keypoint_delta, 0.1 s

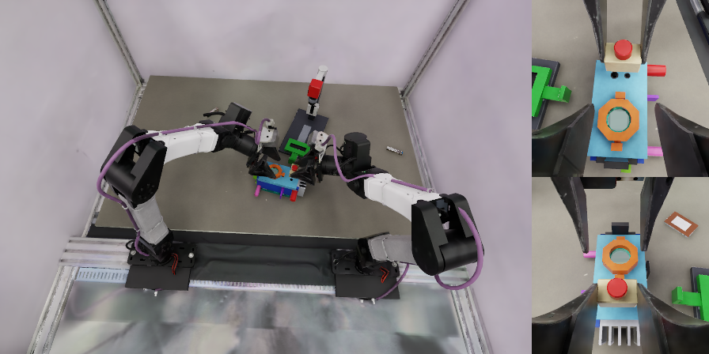R 103 733 439, -93 27 26, 28 2 96, 38. L 41 741 454, 89 40 -23, -23 -4 -97, 64. Camera 869, 1 87 49, 100 -2 0

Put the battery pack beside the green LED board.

R500509503503503512495501486 L500500500499500496501500504
